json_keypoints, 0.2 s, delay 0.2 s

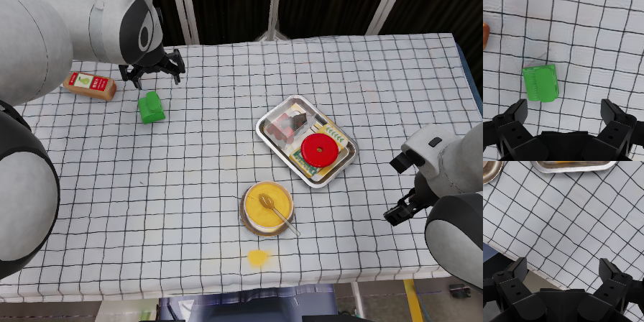R 304 -326 173, 0 0 -100, 58 -82 0, 85. L 641 202 130, 0 3 -100, 16 -99 -3, 85. Camera 158 4 779, 38 -1 -93, -3 -100 0
{"right": {"points": [303.8, -325.7, 293.2, 273.4, -283.4, 173.1, 333.8, -369.1, 173.4]}, "left": {"points": [640.5, 198.3, 250.0, 649.0, 149.9, 128.6, 632.3, 253.1, 131.4]}}

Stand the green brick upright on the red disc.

{"right": {"points": [303.7, -326.9, 295.3, 273.0, -284.4, 175.3, 333.4, -370.3, 175.4]}, "left": {"points": [637.5, 222.4, 240.8, 650.1, 171.8, 120.6, 624.2, 273.5, 120.9]}}
